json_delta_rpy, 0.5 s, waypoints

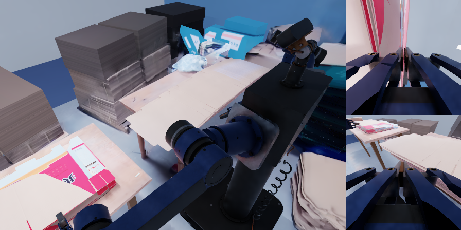R 242 -156 114, 61 61 -50, 71 -70 1, 0. L 387 759 57, 100 -2 -6, 6 1 100, 2. Camera -173 690 887, 53 -55 -65, -71 -70 0

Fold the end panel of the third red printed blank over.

{"right": {"position": {"x": -0.3, "y": -0.1, "z": -0.2}, "grip": 0.40}, "left": {"position": {"x": 0.7, "y": 2.3, "z": 1.1}, "rotation": {"roll": 0.0, "pitch": 2.7, "yaw": 0.1}, "grip": 0.40}}
